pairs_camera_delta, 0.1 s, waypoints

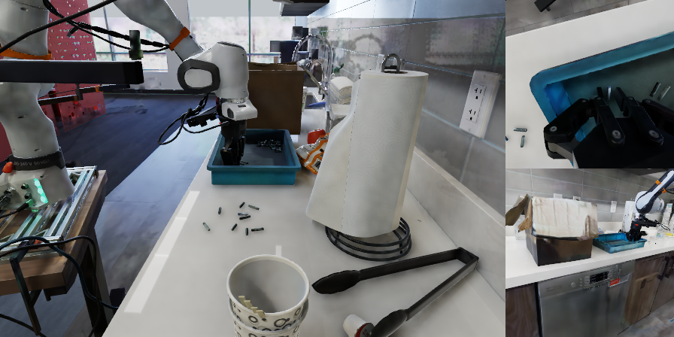R -54 7 913, 0 92 39, 30 -38 88, 26. Camera 380, 0 -92 -39

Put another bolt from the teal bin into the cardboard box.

position x=+3 y=+0 z=+1 rotation rx=-0.1 ry=-0.1 rz=+0.2 grip=-1
